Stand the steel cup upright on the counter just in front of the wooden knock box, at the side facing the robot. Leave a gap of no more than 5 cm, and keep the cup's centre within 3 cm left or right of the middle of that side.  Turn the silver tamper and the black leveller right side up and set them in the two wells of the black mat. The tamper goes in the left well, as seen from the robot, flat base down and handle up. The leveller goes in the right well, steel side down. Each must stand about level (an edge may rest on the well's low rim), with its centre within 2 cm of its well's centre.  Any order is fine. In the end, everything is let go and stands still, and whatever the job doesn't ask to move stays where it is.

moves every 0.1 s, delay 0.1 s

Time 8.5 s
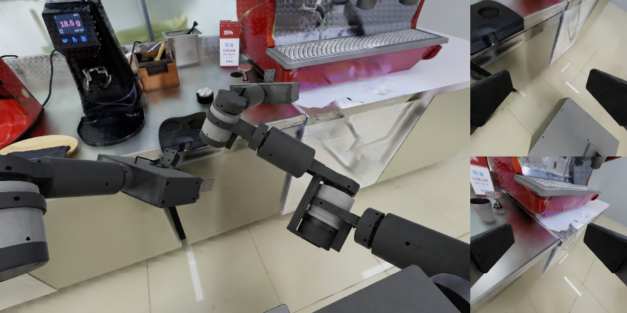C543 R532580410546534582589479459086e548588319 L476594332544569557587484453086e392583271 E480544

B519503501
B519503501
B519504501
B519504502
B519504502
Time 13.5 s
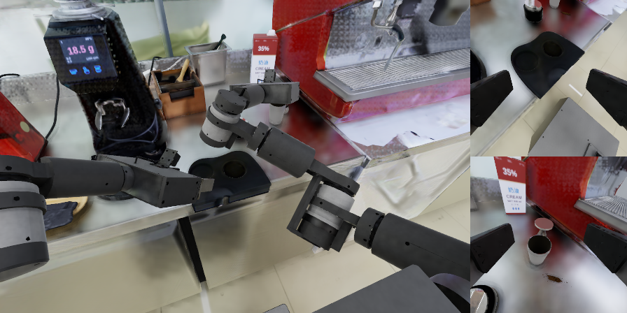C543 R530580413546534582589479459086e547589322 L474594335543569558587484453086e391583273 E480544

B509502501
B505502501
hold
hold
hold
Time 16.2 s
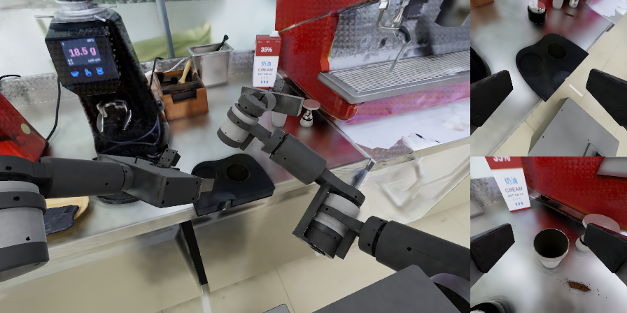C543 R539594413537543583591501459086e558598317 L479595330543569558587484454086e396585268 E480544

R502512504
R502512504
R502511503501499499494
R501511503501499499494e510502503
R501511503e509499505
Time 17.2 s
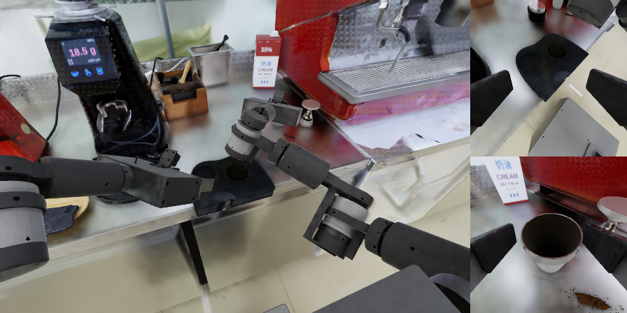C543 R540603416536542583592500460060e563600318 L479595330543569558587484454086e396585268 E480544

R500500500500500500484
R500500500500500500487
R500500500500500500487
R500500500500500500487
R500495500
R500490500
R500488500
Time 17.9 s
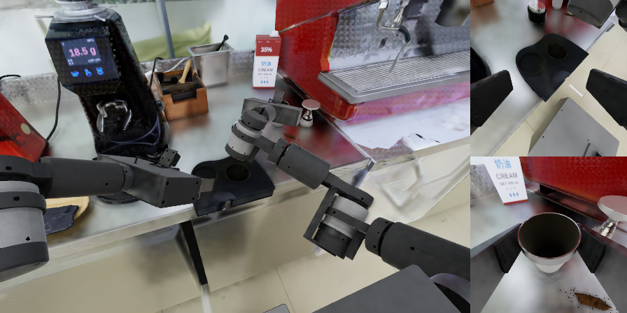C543 R540602416536542583592501460057e563599318 L479595330543569558587484454086e396585268 E480544

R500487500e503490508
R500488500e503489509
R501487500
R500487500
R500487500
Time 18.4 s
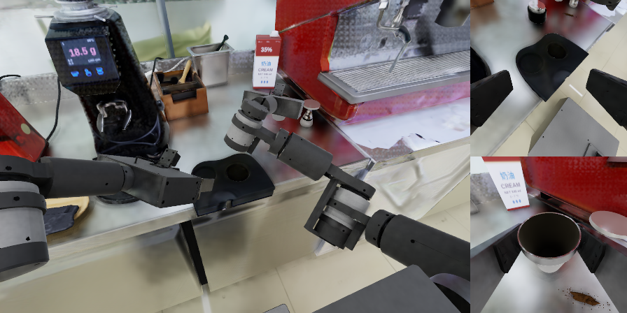C543 R540595416536542583592500460057e563595321 L479595330543569558587484454086e396585268 E480544

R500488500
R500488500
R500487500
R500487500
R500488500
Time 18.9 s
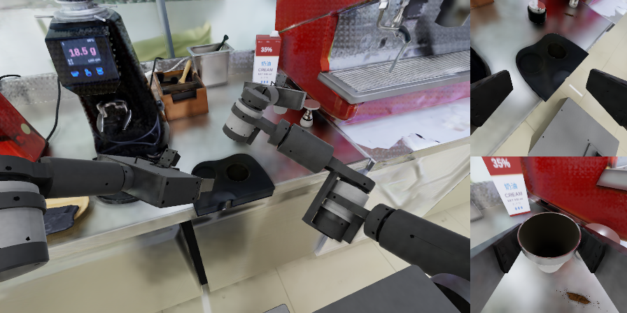C543 R540588416536542583592500460057e562592323 L479595330543569558587484454086e396585268 E480544

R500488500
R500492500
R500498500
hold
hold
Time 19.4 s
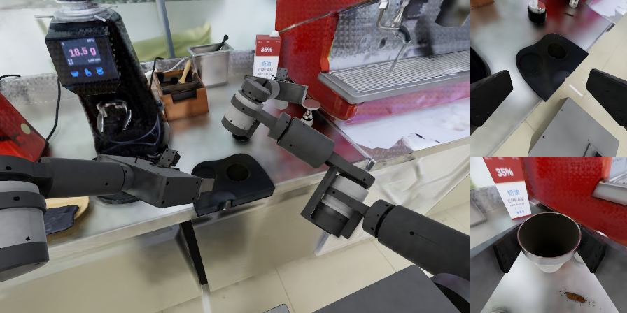C543 R540586416536542583592501460057e561590323 L479595330543569558587484454086e396585268 E480544

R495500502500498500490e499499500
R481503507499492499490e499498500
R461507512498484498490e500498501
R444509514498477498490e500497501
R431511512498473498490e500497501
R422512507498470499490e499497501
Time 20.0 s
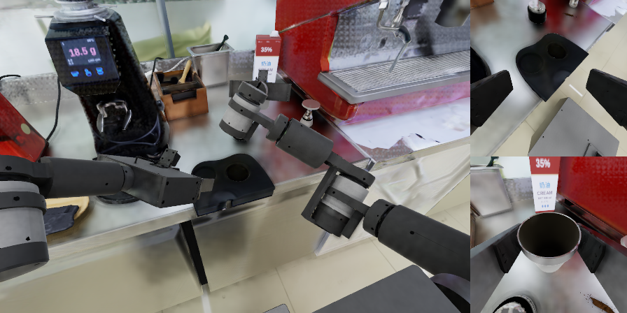C543 R517590421509544589600497491057e561590324 L479595330543569558587484454086e396585268 E480544

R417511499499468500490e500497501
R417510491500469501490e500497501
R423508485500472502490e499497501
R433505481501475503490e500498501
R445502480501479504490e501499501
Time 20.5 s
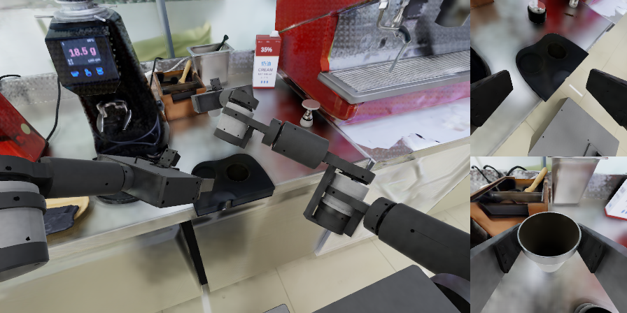C543 R475594415461544581590499544057e561588324 L479595330543569558587484454086e396585268 E480544

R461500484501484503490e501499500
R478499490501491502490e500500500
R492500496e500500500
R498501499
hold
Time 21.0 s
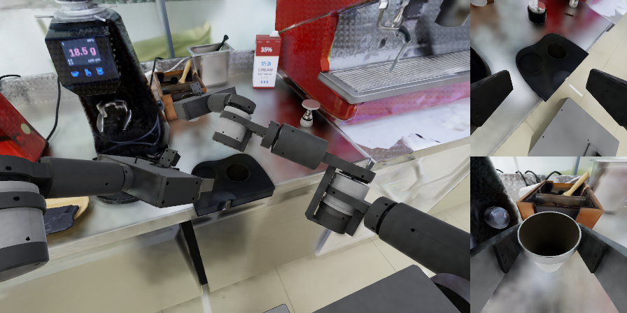C543 R464594410447541574582500558057e561588324 L479595330543569558587484454086e396585268 E480544

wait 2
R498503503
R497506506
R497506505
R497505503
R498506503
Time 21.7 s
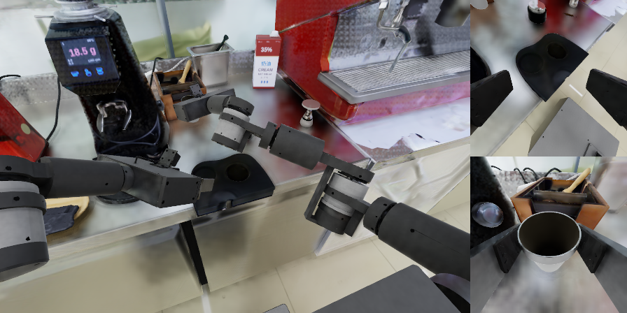C543 R463597413448542574582500557057e560588324 L479595330543569558587484454087e396585268 E480544

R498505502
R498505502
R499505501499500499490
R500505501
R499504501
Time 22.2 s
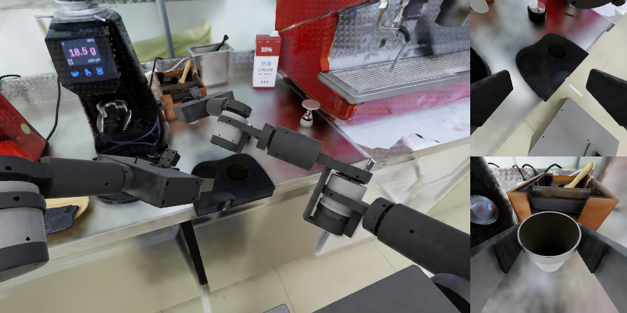C543 R463600414448543574582501557057e559587323 L479595330543569558587484454087e396585268 E480544

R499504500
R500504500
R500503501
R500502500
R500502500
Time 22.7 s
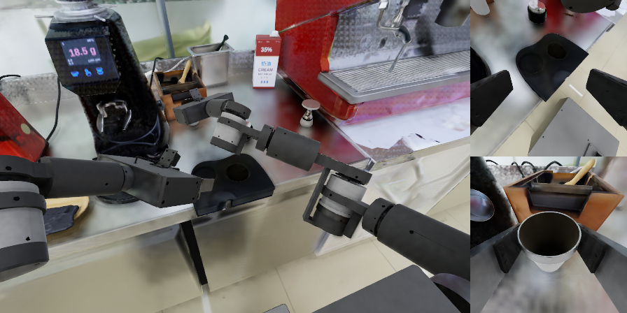C543 R462601414448542574582500557057e559588323 L479595330543569558587484454087e396585268 E480544

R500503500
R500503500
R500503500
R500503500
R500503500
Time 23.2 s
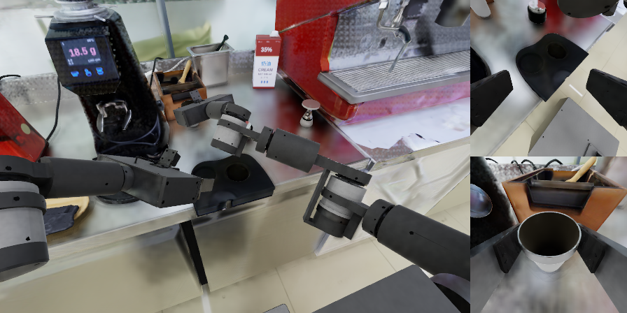C543 R462603414448542574582500557057e559588323 L479595330543569558587484454087e396585268 E480544

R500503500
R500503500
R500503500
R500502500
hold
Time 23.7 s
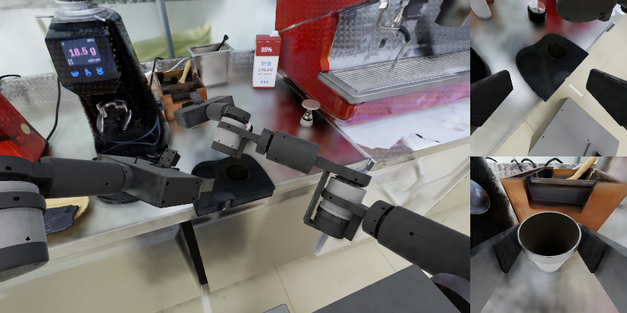C543 R462603414448542574582500558057e559589322 L479595330543569558587484454087e396585268 E480544

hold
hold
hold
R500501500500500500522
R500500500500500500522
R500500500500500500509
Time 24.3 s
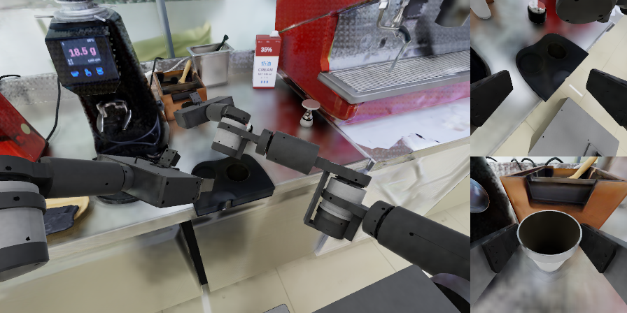C543 R462604414448542574582500558078e559589322 L479595330543569558587484454087e396585268 E480544

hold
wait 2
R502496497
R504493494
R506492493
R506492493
